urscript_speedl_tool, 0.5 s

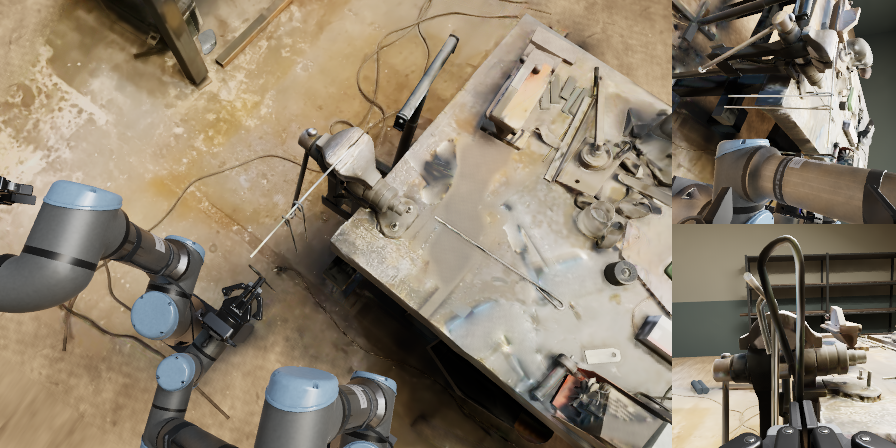R -196 1155 161, 60 2 80, 80 3 -60, 6. L -658 921 315, 87 50 0, 50 -86 -6, 88. Camera 1311, 0 96 26, 100 0 0

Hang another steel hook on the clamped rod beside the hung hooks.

speedl(in_tool([-0.001, -0.040, 0.007, 0.00, 0.00, 0.00]), a=5) # right
rq_move(255) # right
speedl(in_tool([0.000, 0.000, 0.000, 0.00, 0.00, 0.00]), a=5) # left
rq_move(0) # left
